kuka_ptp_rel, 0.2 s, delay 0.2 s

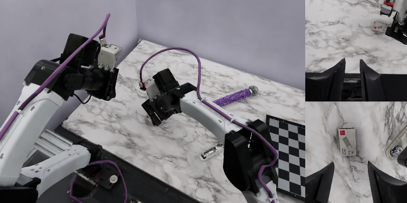R joints 58 138 120 -41 -7 -13, 287 182 57, 15 50 -85, 96 -29 0, 59. L joints 5 44 60 -61 3 3, 193 319 238, 70 2 -72, 2 -100 0, 25. Camera -111 -6 726, 54 29 -79, 47 -88 -1

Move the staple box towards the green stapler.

R: PTP_REL {A1 -0.12, A2 -0.20, A3 -0.21, A4 0.23, A5 -0.28, A6 0.24}
R: GRIP(60.0)
L: GRIP(25.6)
